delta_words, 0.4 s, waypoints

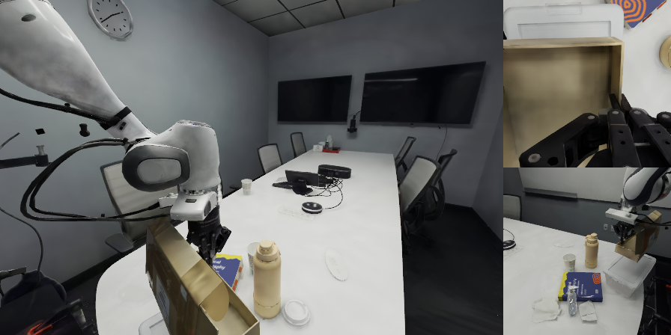R -112 366 417, 0 100 0, 79 0 61, 4. Camera 653, 0 27 96, 100 1 0

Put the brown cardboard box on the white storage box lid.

R down 75 near 1 ccw 1 close 4
